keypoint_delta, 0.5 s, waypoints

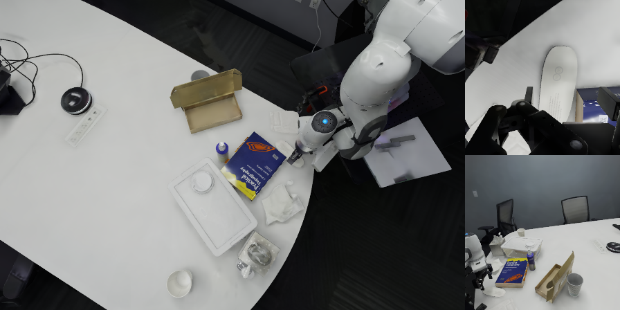R 277 1024 303, 3 100 1, -69 3 -72, 79. Camera 1096, 0 96 28, 100 0 0

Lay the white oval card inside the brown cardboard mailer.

R513541490494503491491498507
